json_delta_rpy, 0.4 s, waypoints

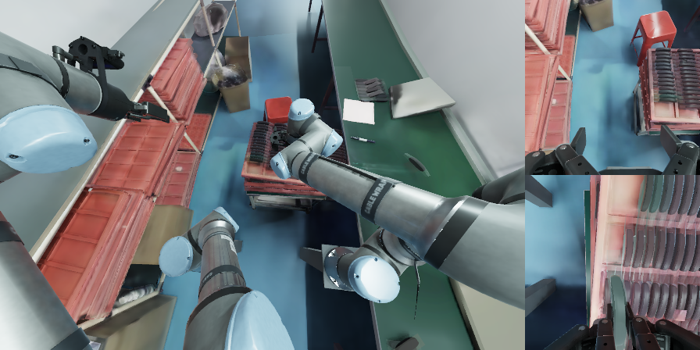R 456 -68 348, 0 -1 -100, 100 5 0, 17. L 376 372 679, 47 1 -88, 0 -100 -2, 88. Camera 76 4 1009, 39 8 -92, 9 -99 -5

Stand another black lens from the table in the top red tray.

{"right": {"position": {"x": 32.5, "y": 194.1, "z": -58.3}, "rotation": {"roll": 0.0, "pitch": -0.3, "yaw": -8.2}, "grip": 0.00}}
